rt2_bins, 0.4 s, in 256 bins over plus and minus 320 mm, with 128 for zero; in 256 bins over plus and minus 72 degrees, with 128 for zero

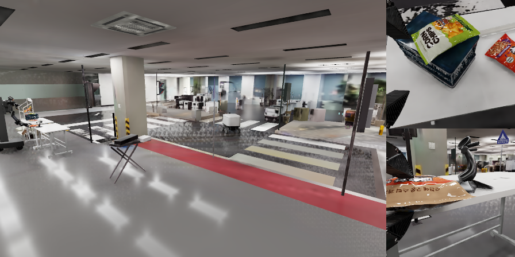R 272 -698 -11, 77 -60 -24, -19 14 -97, 53. L 314 398 355, 48 -12 -87, -84 21 -50, 79. Camera -1186 -7449 1100, 77 60 -22, 62 -79 0

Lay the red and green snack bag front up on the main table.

0 126 130 140 124 122 128 121 128 128 128 128 128 128 32
